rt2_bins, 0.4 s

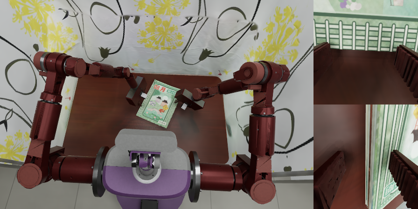R 449 -162 28, 15 41 -90, 31 84 44, 45. L 455 79 32, -8 -21 -97, -94 35 0, 62. Camera -33 -27 1157, 38 1 -92, 5 -100 1

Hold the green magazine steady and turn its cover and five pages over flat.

0 129 131 128 128 128 128 130 128 128 127 128 128 128 88
